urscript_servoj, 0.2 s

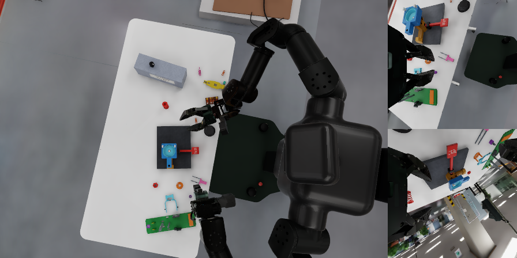R joints -52 -57 102 -122 -9 26 -39, 447 -64 109, 83 51 -24, 46 -35 82, 83. L joints -24 74 -46 -132 -41 -16 -73, 310 237 79, 16 -4 -99, -32 94 -9, 31. Camera 368 57 1193, 2 -11 -99, -98 -22 1
servoj([-0.9139, -1.0027, 1.7799, -2.1299, -0.1484, 0.4512, -0.6736]) # right
rq_move(30) # right
servoj([-0.4133, 1.2905, -0.8043, -2.3027, -0.7199, -0.2739, -1.2788]) # left
rq_move(171) # left

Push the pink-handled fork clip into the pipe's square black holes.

servoj([-0.9772, -1.0684, 1.8371, -2.1433, -0.0123, 0.4647, -0.5868]) # right
rq_move(31) # right
servoj([-0.4209, 1.2409, -0.8449, -2.3083, -0.8004, -0.3893, -1.2965]) # left
rq_move(173) # left
